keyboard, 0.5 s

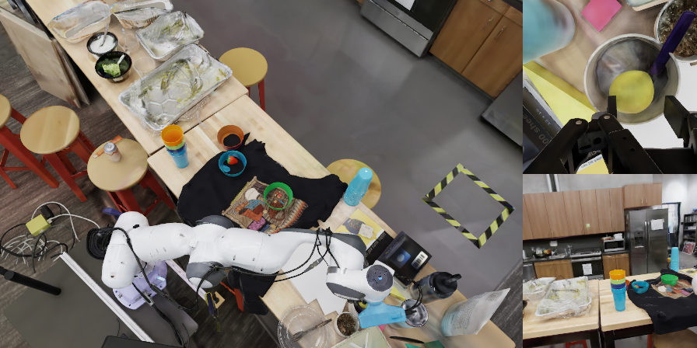R 368 1302 200, 14 99 0, -98 14 -15, 49. Camera 1449, 1 89 47, 100 -1 0

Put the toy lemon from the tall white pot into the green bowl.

> d3 f19 w3 q1
